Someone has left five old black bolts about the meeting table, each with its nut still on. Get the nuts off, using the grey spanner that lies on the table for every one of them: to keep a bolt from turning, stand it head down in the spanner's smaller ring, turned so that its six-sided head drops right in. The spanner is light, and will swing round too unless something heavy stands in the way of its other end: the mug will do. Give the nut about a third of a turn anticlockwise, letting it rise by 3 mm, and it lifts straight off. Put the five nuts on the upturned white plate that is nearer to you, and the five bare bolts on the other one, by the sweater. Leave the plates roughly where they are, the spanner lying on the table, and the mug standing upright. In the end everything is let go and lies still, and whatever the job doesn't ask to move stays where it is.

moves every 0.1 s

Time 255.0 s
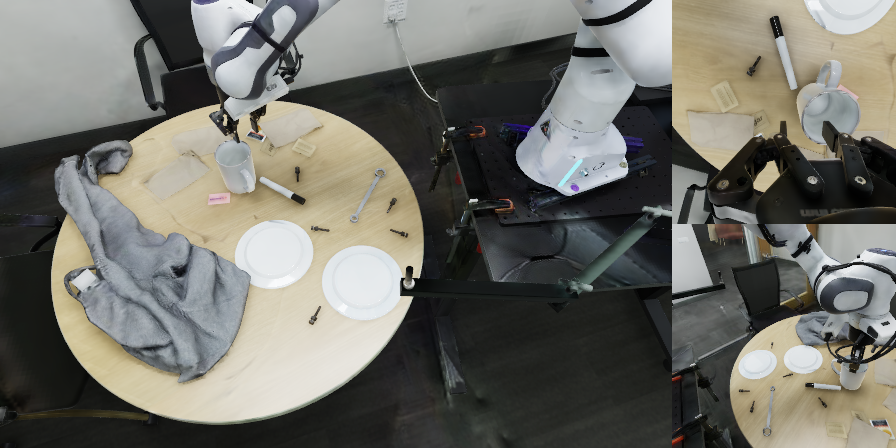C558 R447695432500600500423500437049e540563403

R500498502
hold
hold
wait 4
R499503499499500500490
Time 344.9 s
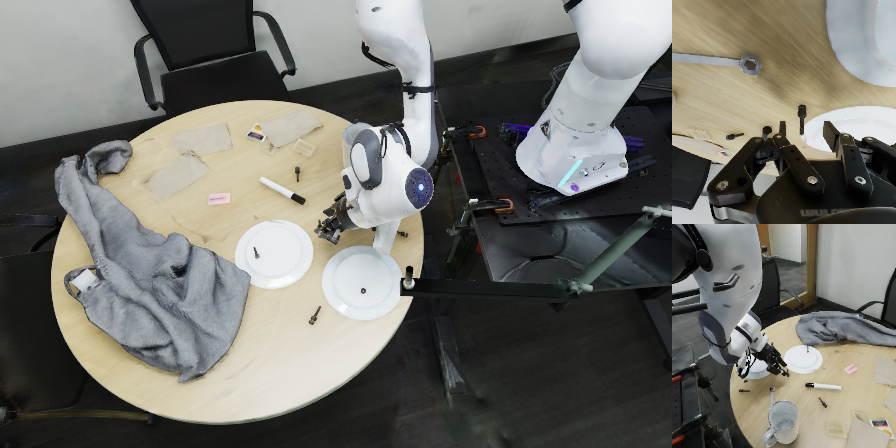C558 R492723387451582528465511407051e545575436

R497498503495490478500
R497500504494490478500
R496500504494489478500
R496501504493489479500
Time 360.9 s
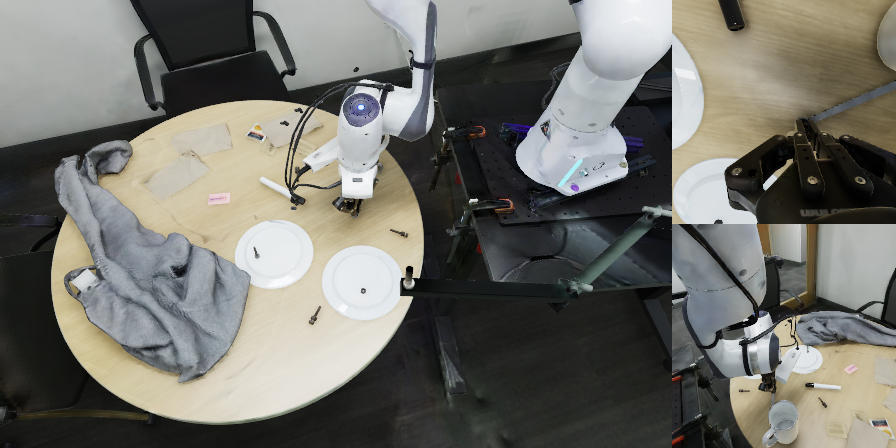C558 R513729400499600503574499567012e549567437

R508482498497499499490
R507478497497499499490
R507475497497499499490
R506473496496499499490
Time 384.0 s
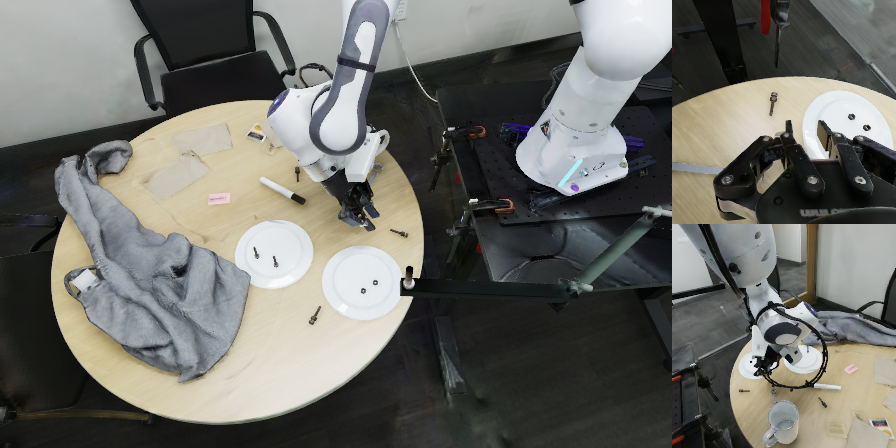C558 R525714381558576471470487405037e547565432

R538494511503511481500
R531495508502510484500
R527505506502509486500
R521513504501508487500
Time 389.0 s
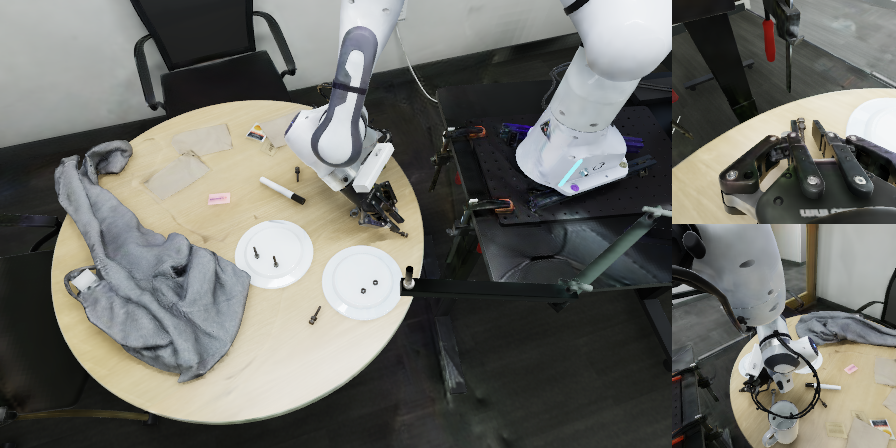C558 R540725386571561465455500411024e543578435

R499516500
R499517500
R498519501
R497520502
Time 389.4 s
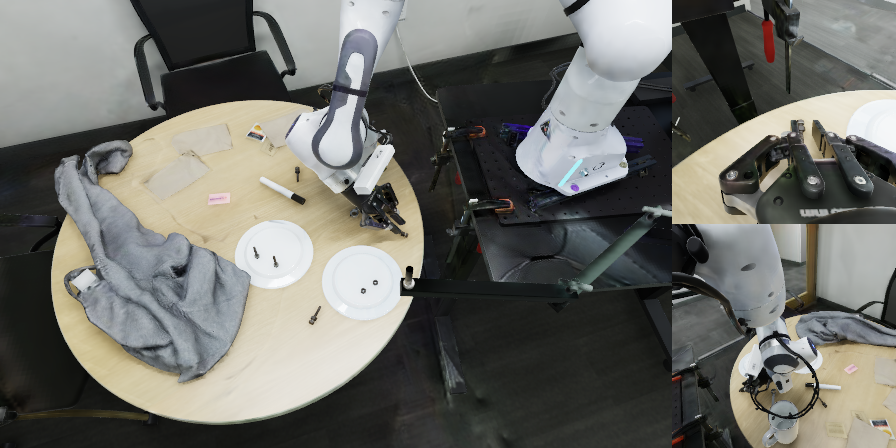C558 R541726385571561465455500411024e543579435

R496519503
R496518504
R496516505
R496515505501497501500
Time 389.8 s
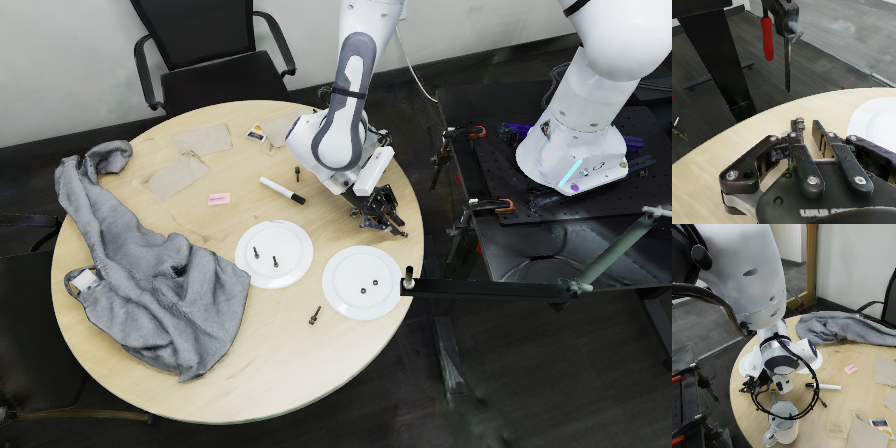C558 R540727385571561465455500410024e543581434

R497514504
R498510502
R499506501
R499502501
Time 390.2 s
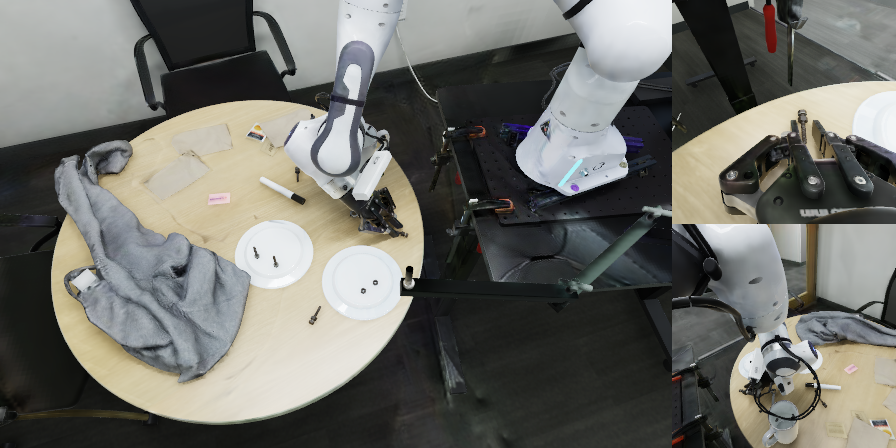C558 R540731385572561467458500409024e542583433

hold
R500497501
R500497501
R500497501
R500497501
R500497501
R500497501
R500497501
R501497501
R501497500
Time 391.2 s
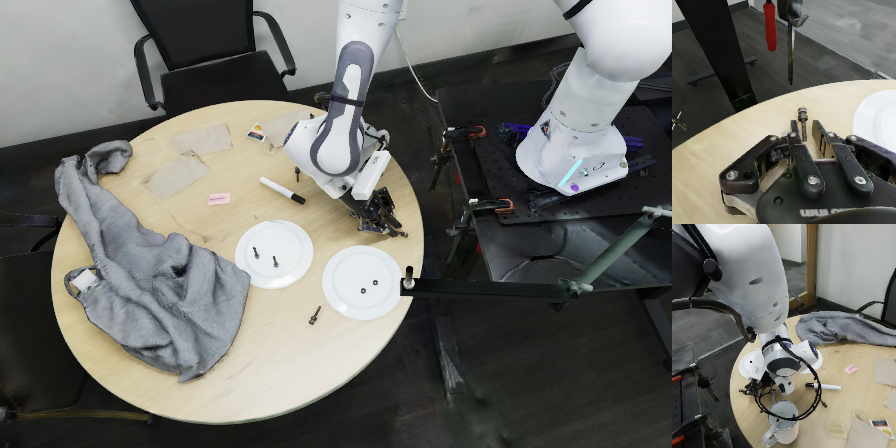C558 R539731386571562467457500410024e542584433

R502497500
R502498499
R503498499
R503498499
R503498499
R502498499
R501498500
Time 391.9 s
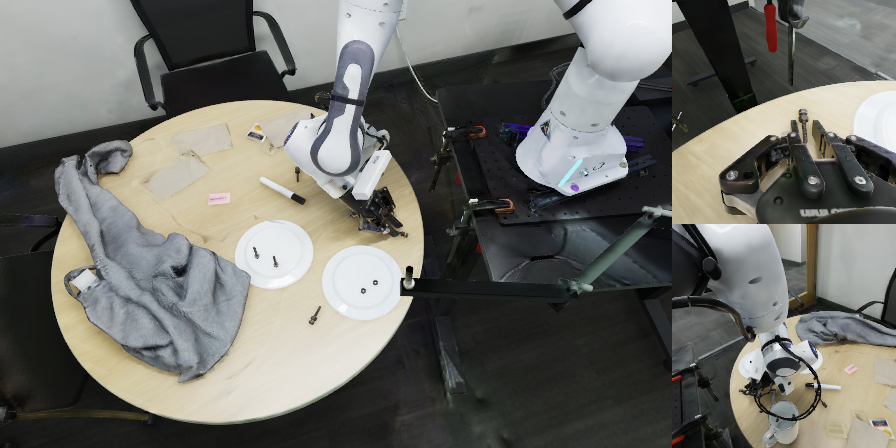C558 R540731386572562467458500409024e542583433

hold
hold
hold
hold
hold
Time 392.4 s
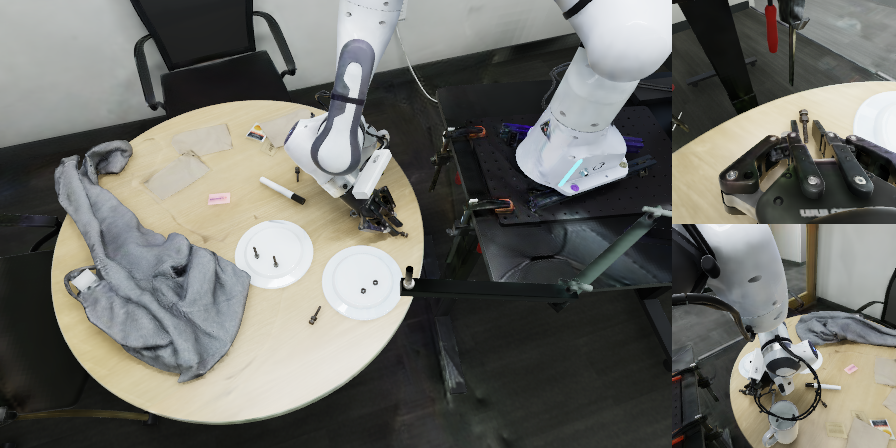C558 R540730386571562467458500409024e542583433

R500500499499500500476
R500500499499500500476
R500500499499500500480
R500500499499500500490
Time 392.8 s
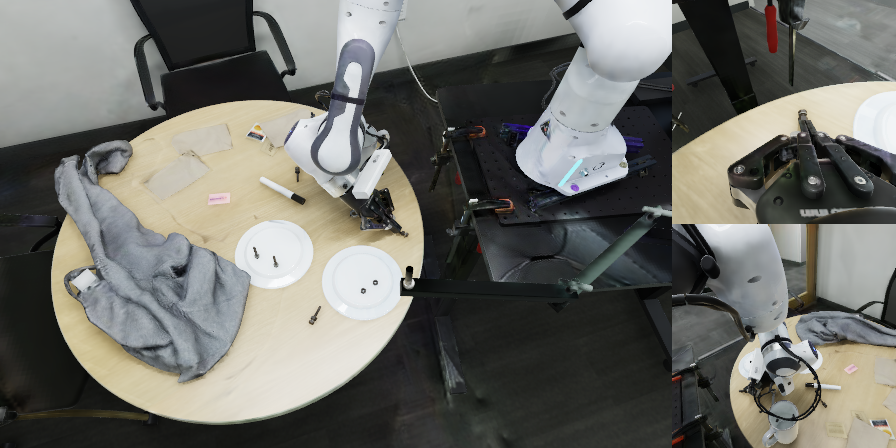C558 R540730386571562467457500409005e542583434

hold
hold
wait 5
R500492499
R499483499
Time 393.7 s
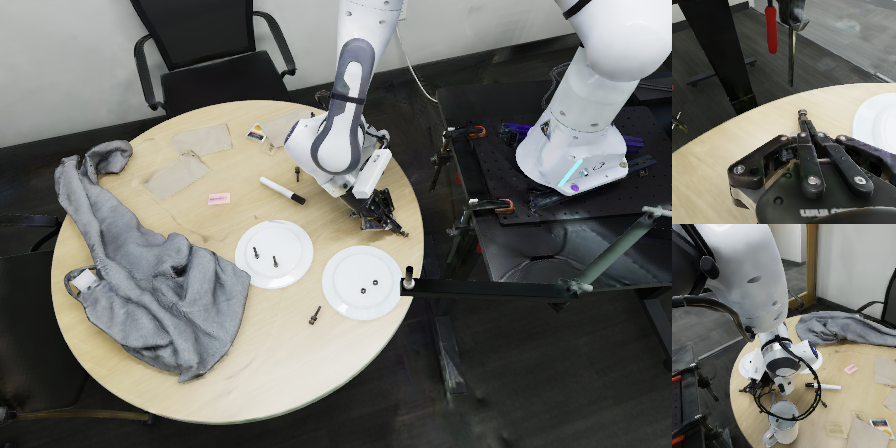C558 R540730386572561466458499409005e542582434

R496465502503503505496
R492449505506505509496
R488454509510508515496
R485465511513511520496
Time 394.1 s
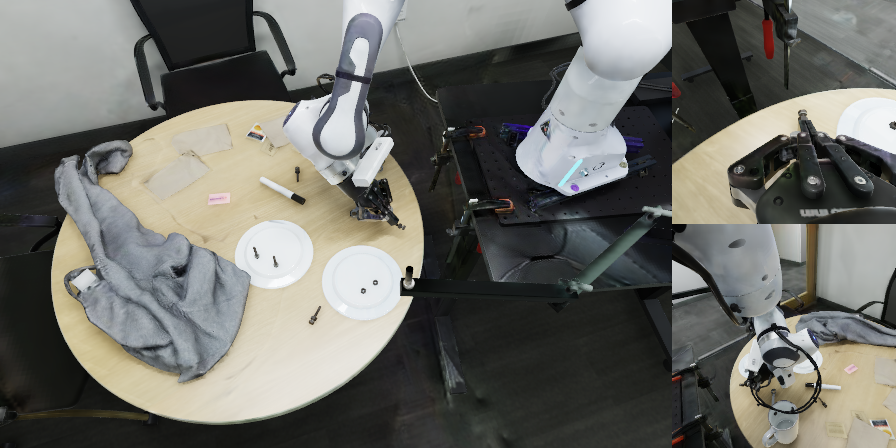C558 R536720387565568466455498411005e546572435

R487480512515512522496
R488489510516513522496
R488494510516513522496
R486496512517513522496
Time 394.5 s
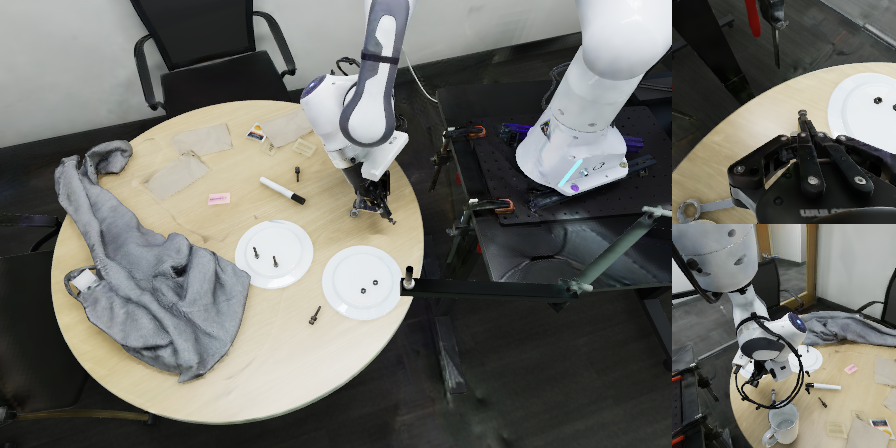C558 R531717388545584468445498417005e551559433

R485497515518512522496
R483496516519511522496
R482495515520511521496e497472444
R480494514520511521496
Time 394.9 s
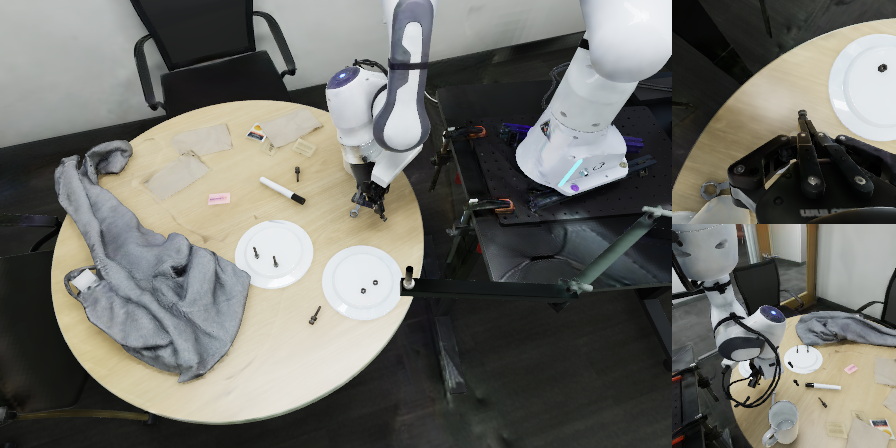C558 R527719392524595479436499423005e551553424

R479492513521512521496
R477491512520512521496
R477490512520512520496
R476490512520513520496
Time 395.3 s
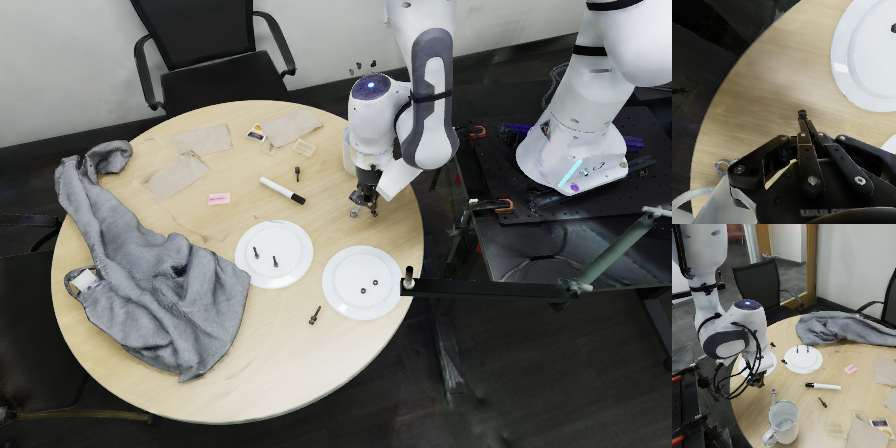C558 R523719396505600497429502430005e548550402

R475490512520513520496
R474492511520512520496
R474495512521511520496
R473498514521511520496
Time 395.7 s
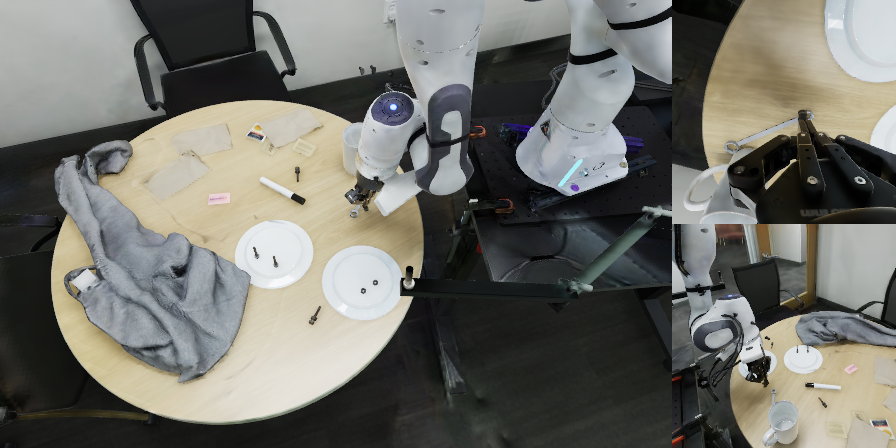C558 R518717398491598517421503439005e551553374

R472499515522511520496
R470499516523510520496
R465498515524509520496
R463499514524509520496
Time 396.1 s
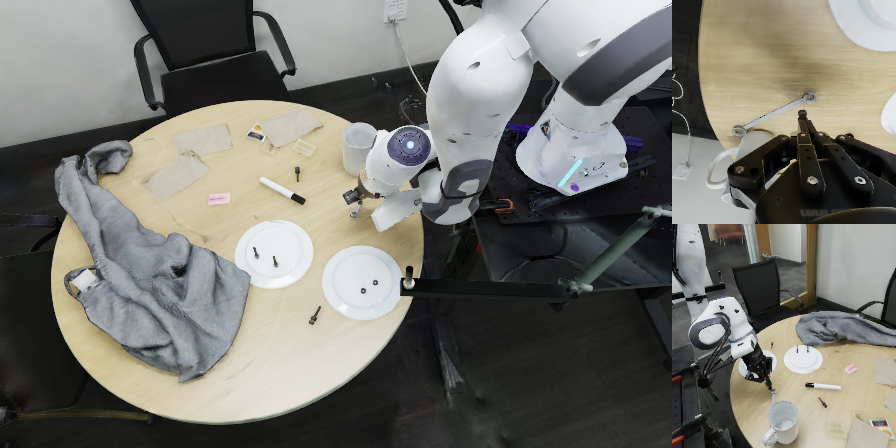C558 R515716402481590539414504449005e562564348

R462505513524509518496
R461510512524508518496
R464509509518505515496
R467512506513501512496
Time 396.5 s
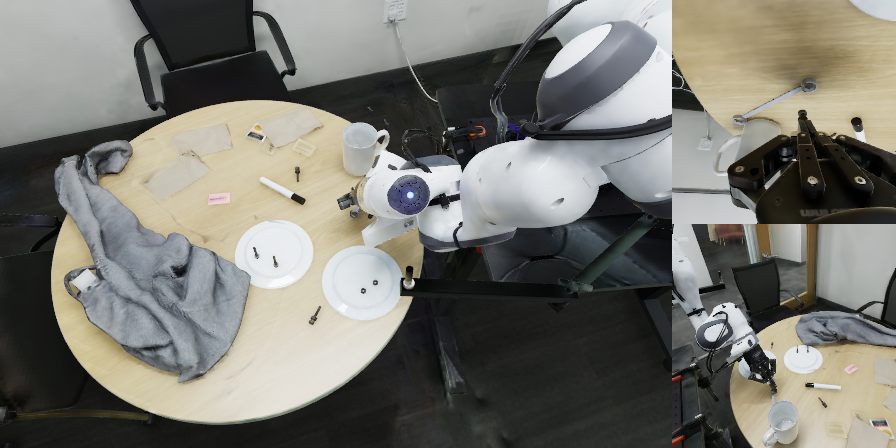C558 R512719405476578558410504457005e579583328

R471513505507500509496
R475512504504500507496
R477510502501501506496
R479508498500501505496
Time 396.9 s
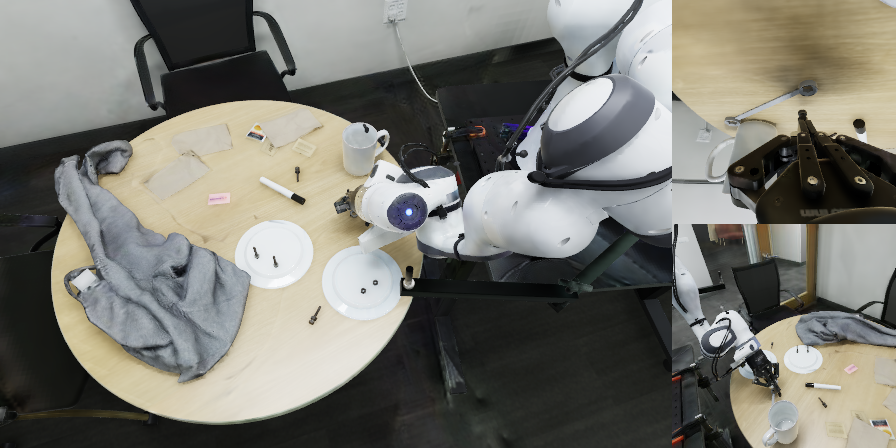C558 R509723407474574562410504458005e583594324

R482507496500501504496
R483507495500500504496
R484507495499500504496
R485506495499500504496
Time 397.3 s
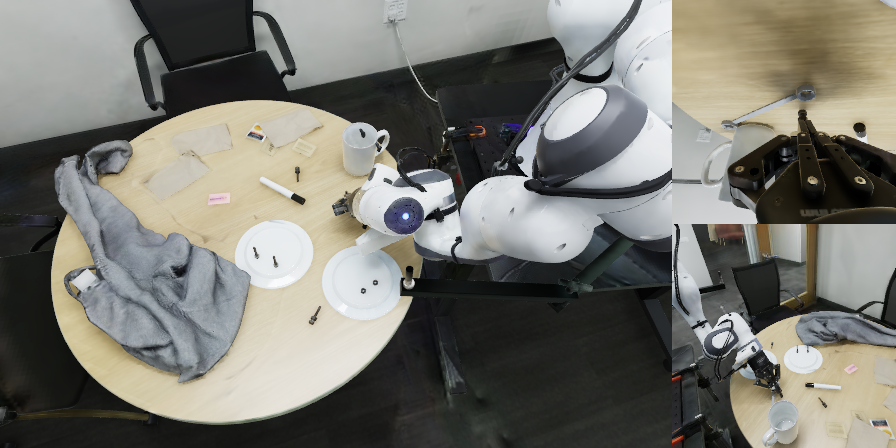C558 R508725408474573563409504458005e583597324

R486505495499500504496
R487504494499500504496
R487503494499500504496
R488502494498500504496
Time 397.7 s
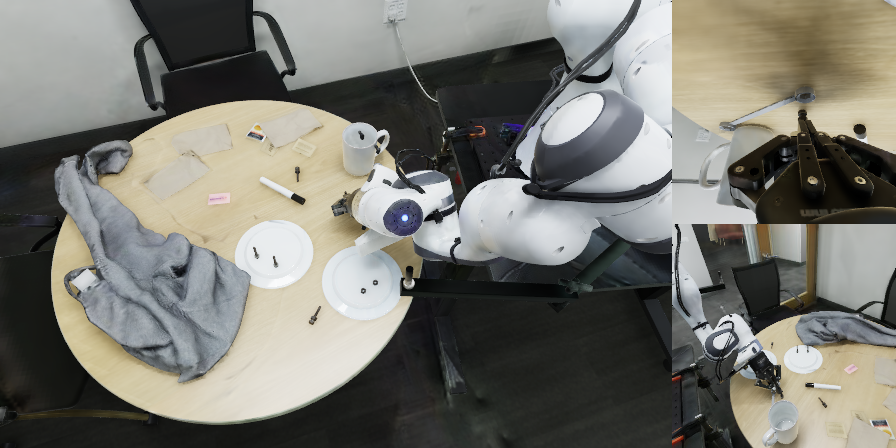C558 R508726408473573563409503458005e583598324

R488501493498500503496
R488501493498500503496
R489501494499500503496
R491500496
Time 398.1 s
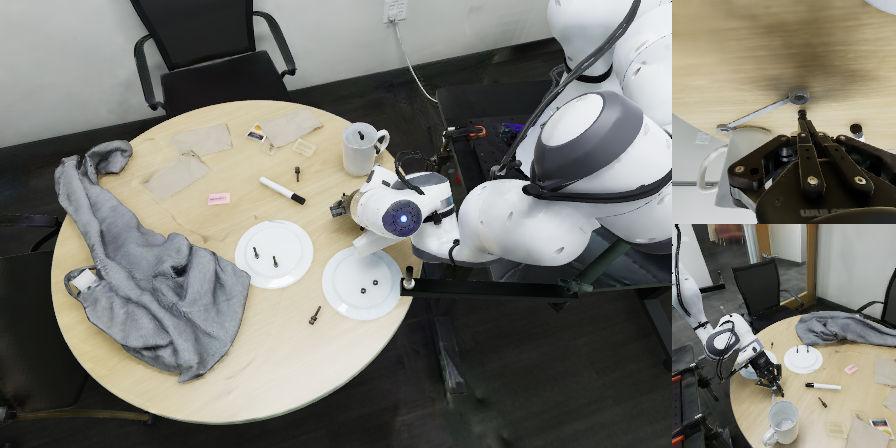C558 R507726407473573562409501458005e583598324

R492500497
R494500498
R496500499
R498500500
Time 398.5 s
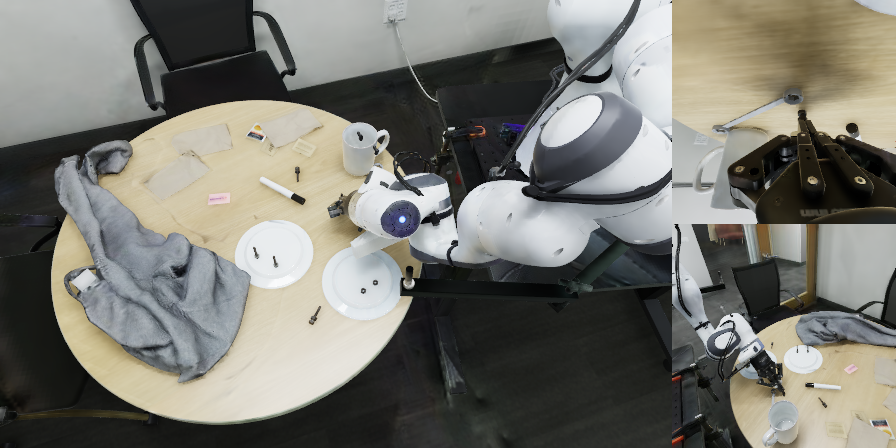C558 R505727406472573562409500458005e583599324

hold
hold
hold
hold
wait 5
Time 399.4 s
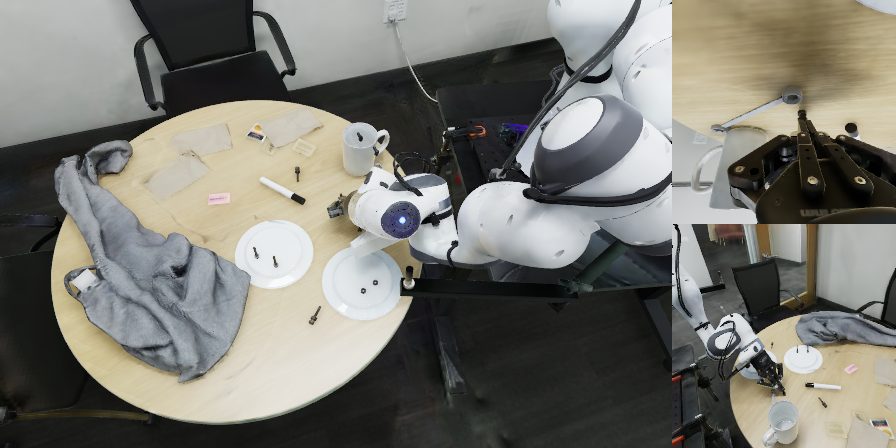C558 R505727406471573562409500458005e584600324

R500500499500500500540
R500500499500500500540
R500500500500500500540
R501499501500501500533
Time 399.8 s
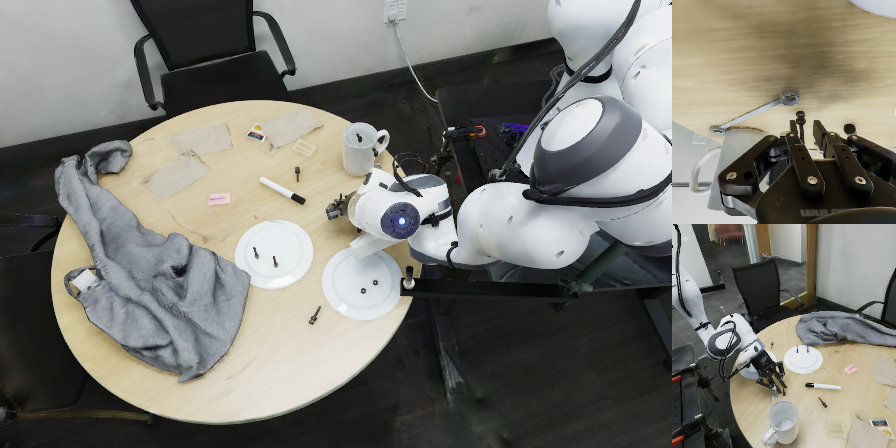C558 R504727406471573562409500458031e584600324

R502499501500501500524
R502499501500501500514
R502499500500500500505
R502499500
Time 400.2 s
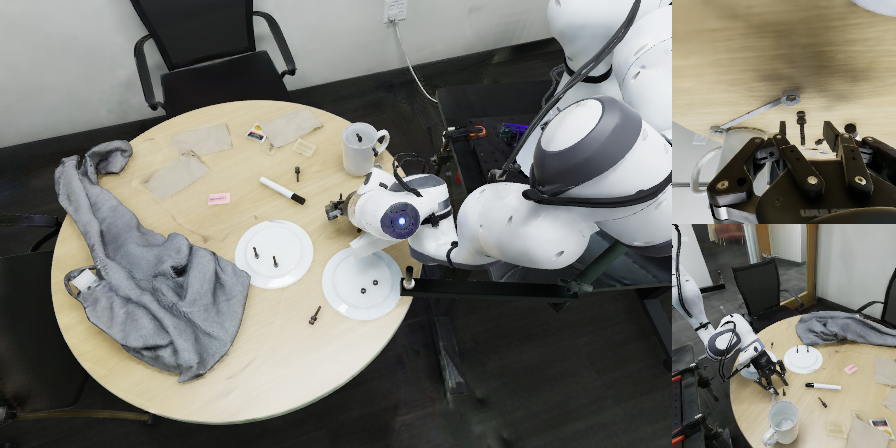C558 R505727406471573562409500458051e584600324

R501498500
R501498500
R502499501
R502499501
R502499501
R501499501
R501488500497501500500
R501477500494503500500
R500470499487506499500
R498466498480509499500
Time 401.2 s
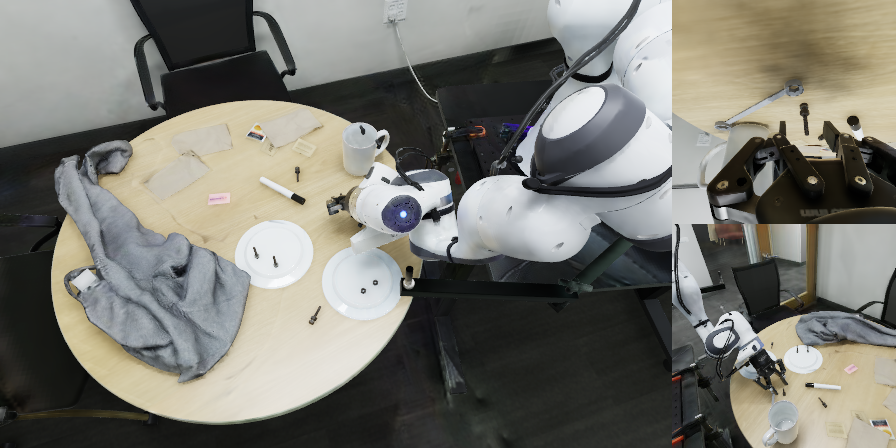C558 R505723407472574561408498461051e580594327

R497473498474511498500
R497481497471512497500
R495486495470513496500
R493488493470513497500
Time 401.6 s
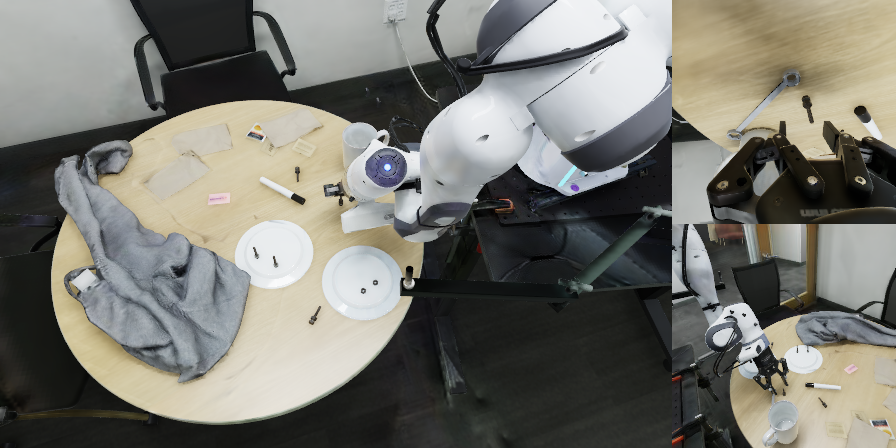C558 R507721409483587546403493477051e561574344

R492488491471512497500
R492487491473512497500
R492487493474512497500
R493488495475512496500
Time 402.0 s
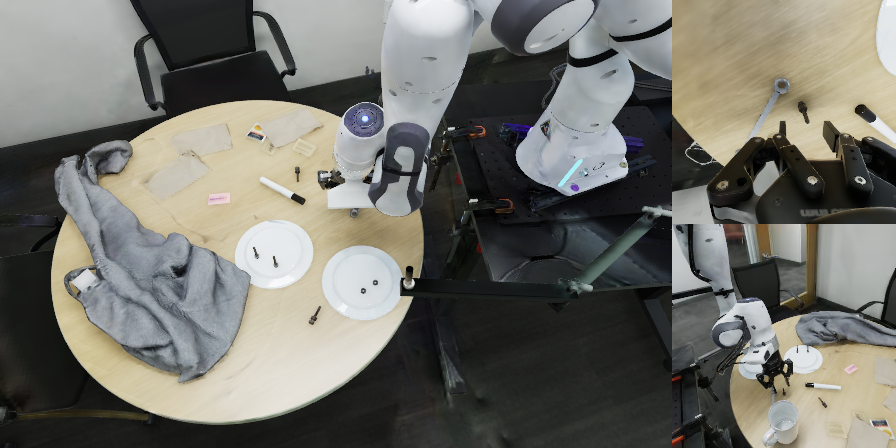C558 R506720408492597523400493495051e548560371

R495499495477511495500
R494507497480509495500
R492513498484507496500
R491512498489504497500
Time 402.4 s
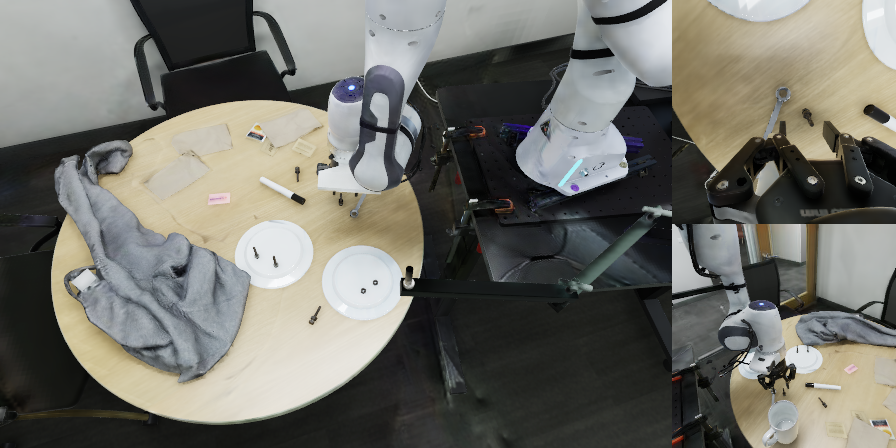C558 R507722408499600505400498508051e544556392

R490513497493501498500
R491514497496500499500
R491516497
R491516499
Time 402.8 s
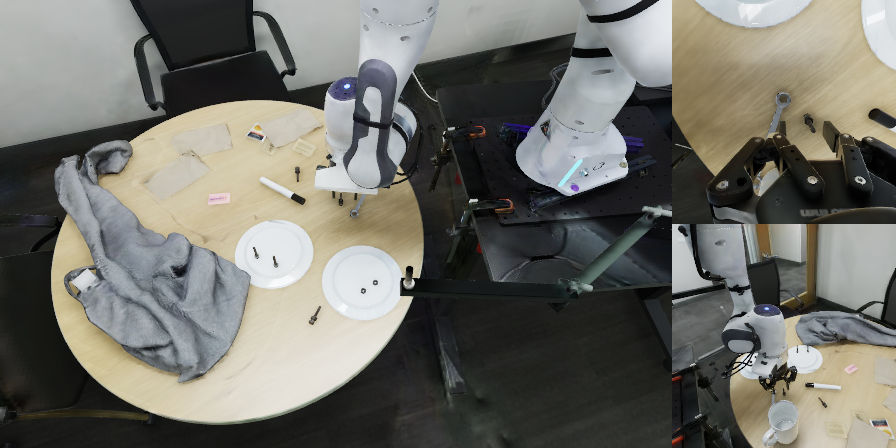C558 R507724407500600502400500510051e543558396

R491516501
R490515503
R490514503
R489511504
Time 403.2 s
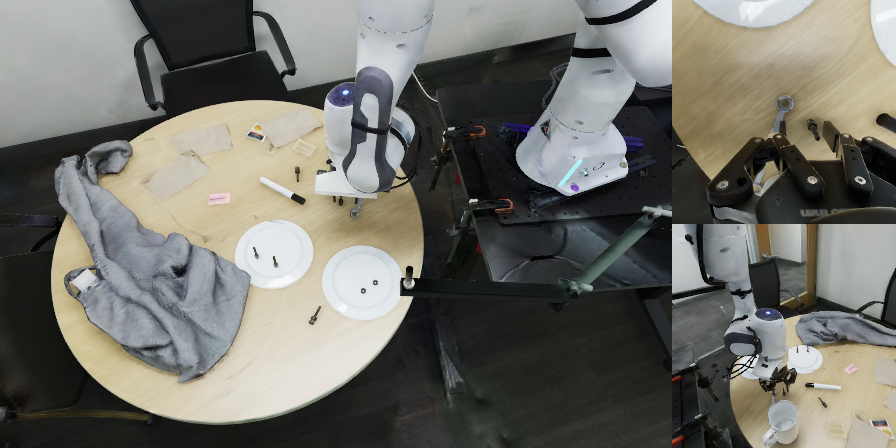C558 R507728406502600501401501510051e542561396

R489508504
R489506504
R489504503
R489504503
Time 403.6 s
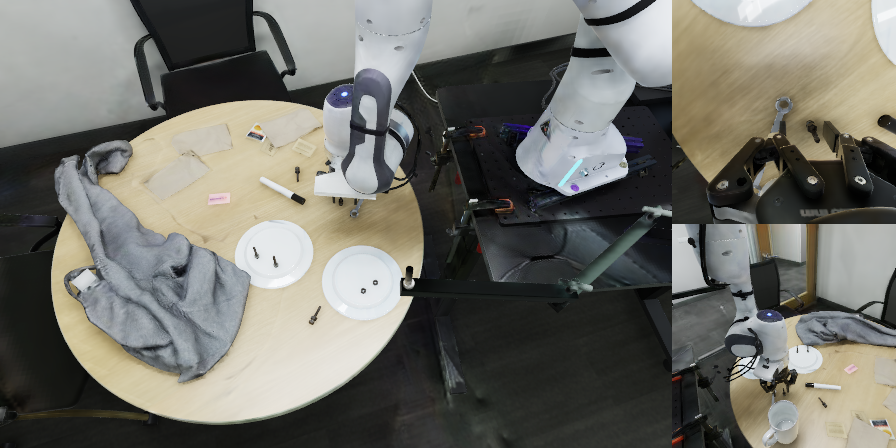C558 R507729406501600501400501510051e541562397

R490503503
R493503503
R497502502
hold
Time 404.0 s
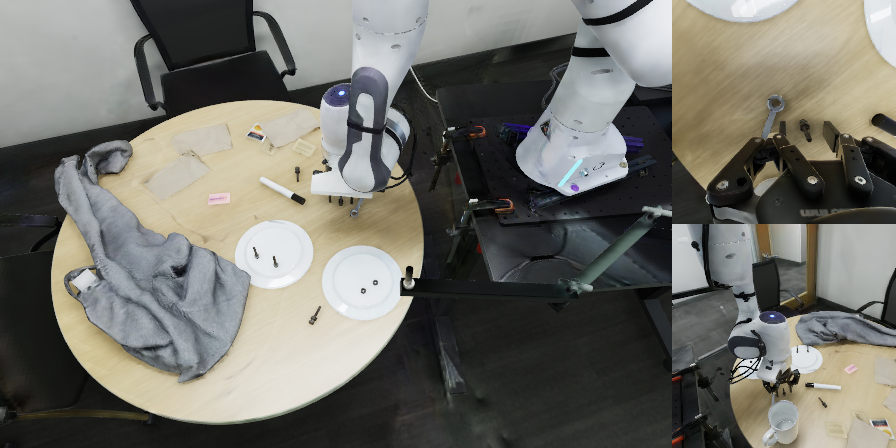C558 R504730408500600500400500509051e541563399

hold
hold
hold
hold
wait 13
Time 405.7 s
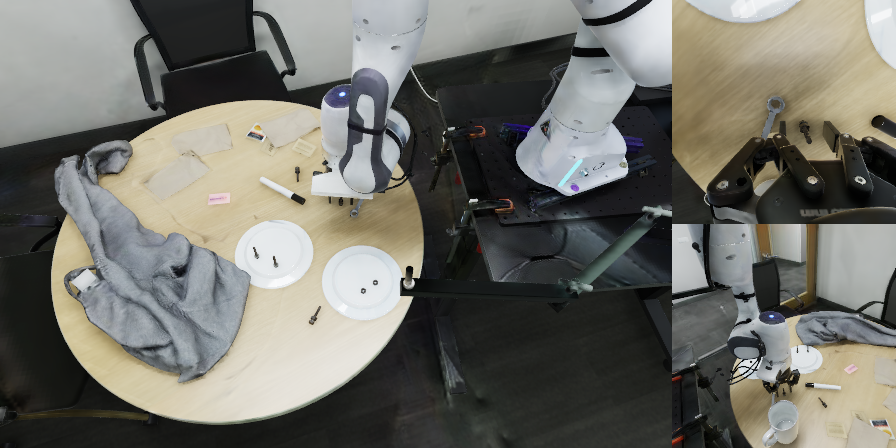C558 R504730407500600500400500509051e540563399

R501499501499500500460
R500499501499500500460
R500499501499500500460
R500499501499501500464
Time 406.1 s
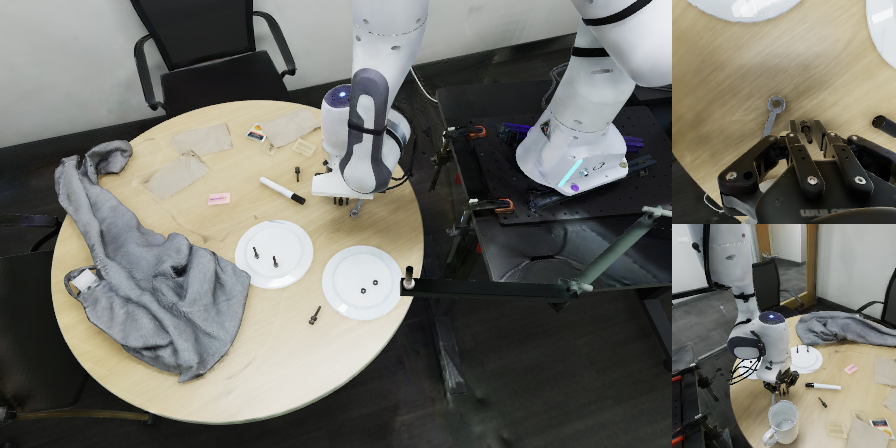C558 R505730407500600500400500509022e540563399

R500499501499501500474
R500499500499500500484
R500499499499500500489
R500499497499500500489
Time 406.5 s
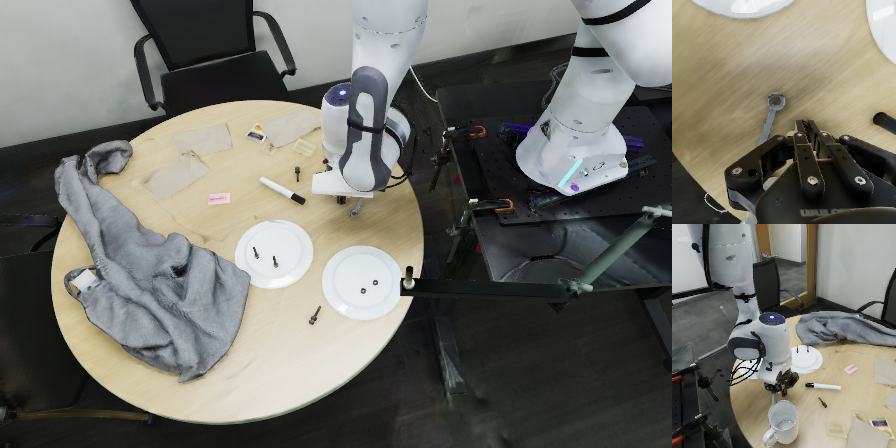C558 R505730408500600500400500509012e540563400

R500499497500500500489
R500499497
hold
hold
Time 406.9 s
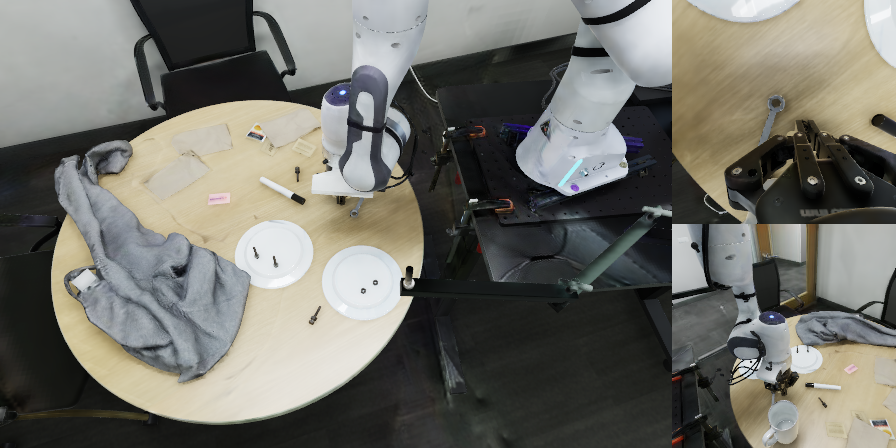C558 R504729407500600500400500509012e541562400

hold
R500492500
R500485500
R507473493500496500490
R516464487500491499490
R522473483500487499490
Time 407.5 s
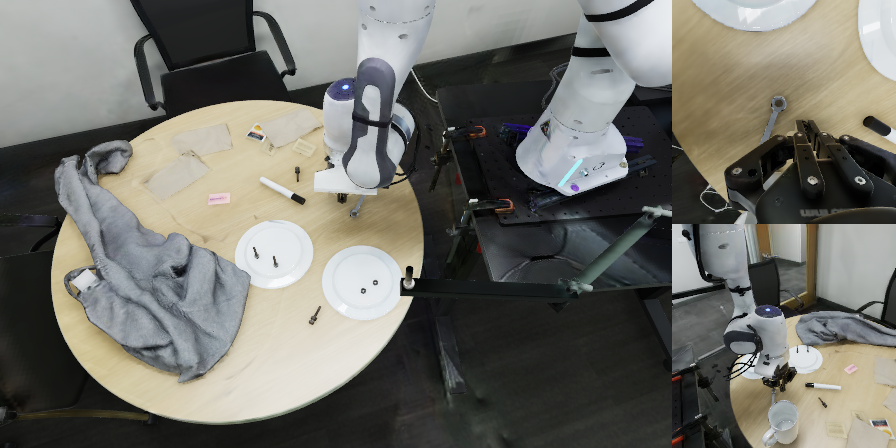C558 R506724405499600500400499504012e543558398

R524485481500486499490
R523496484500488499490
R518503488501490500490
R510508494501493500490
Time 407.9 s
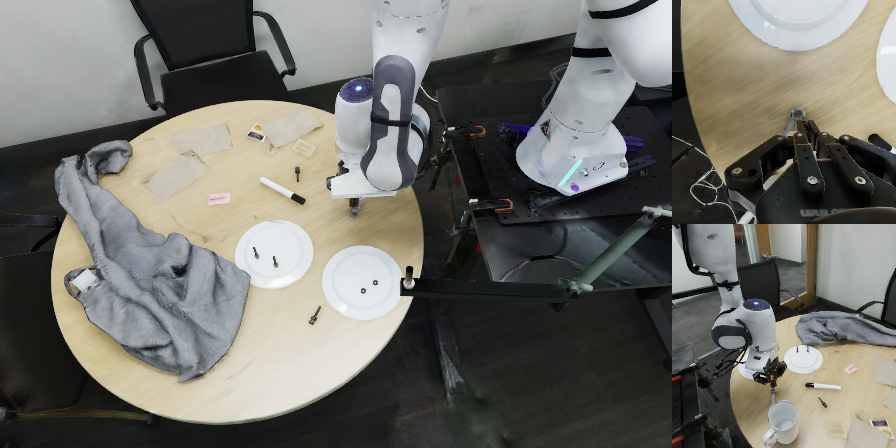C558 R512721400500600499400500493012e545554396

R504510498501496500490
R499513500
R498515501
R497518502
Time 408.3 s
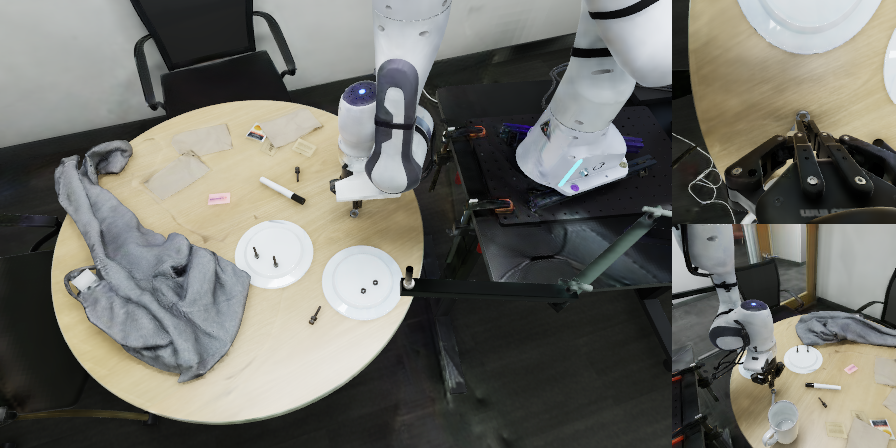C558 R514722399501600500400501491012e545554396

R496519501
R494518501
R492515501
R491513501
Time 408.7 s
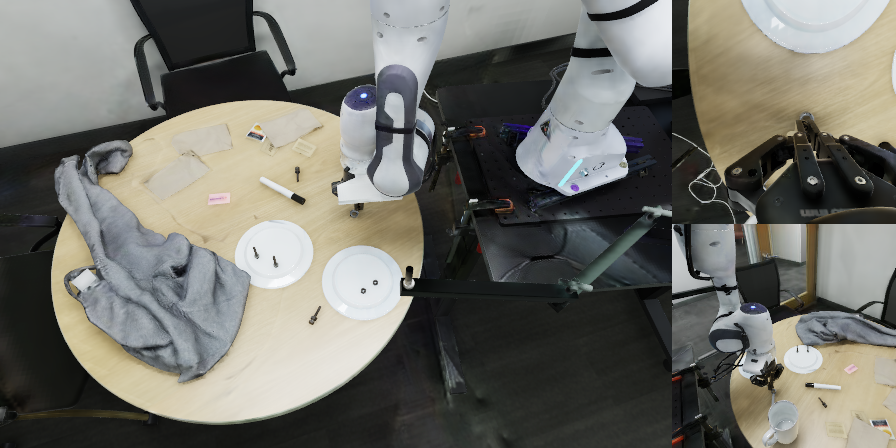C558 R515724399501600500400501491012e544556396

R491511501
R492511501
R492511501
R494510501
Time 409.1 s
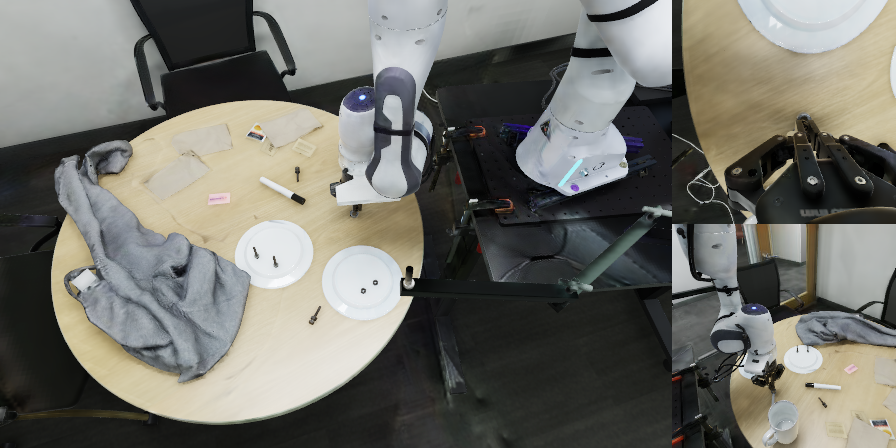C558 R514725399501600500400501490012e543557396

R496508501
R497505501
R499501501
hold
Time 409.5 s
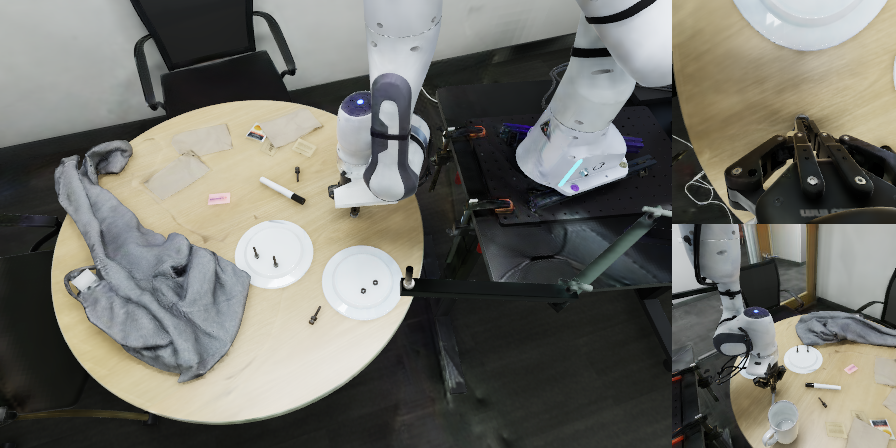C558 R513727399500600500400500490012e542560396

R500497500
R501497499
R501497499
R501497499
R501497500
R501497500
R501497500
R501497500
R501497500
R501498500
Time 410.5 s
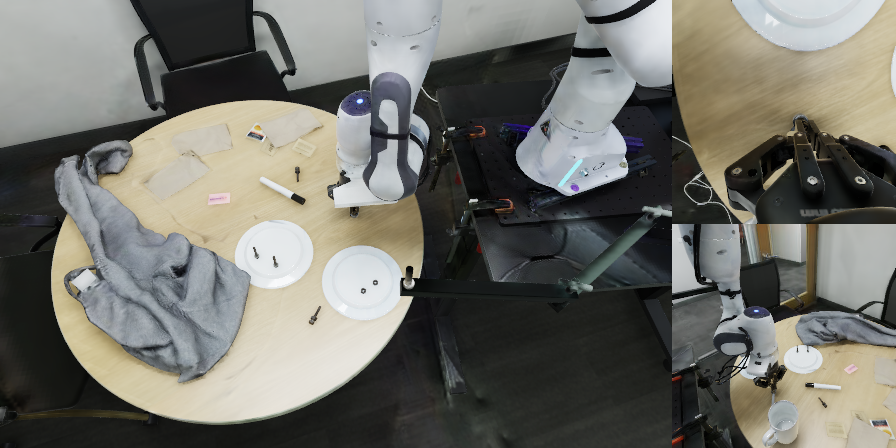C558 R512727399500600500400500490012e542560396

R502498500
R503499500
R503499500
R502499500
hold
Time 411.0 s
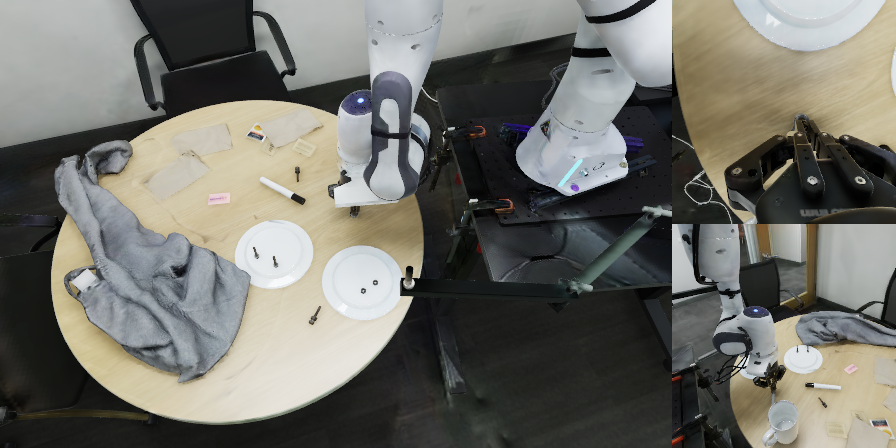C558 R513727399500600500400500490012e542559396

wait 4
R501501500
hold
R501502500
R500502500
R500503500
R500504500
R500504500
R500505500
R500505500
R500506500
R500507500
R500507500
R500508500
R500509500
R500510500
R500511500
R499512500
R499513500
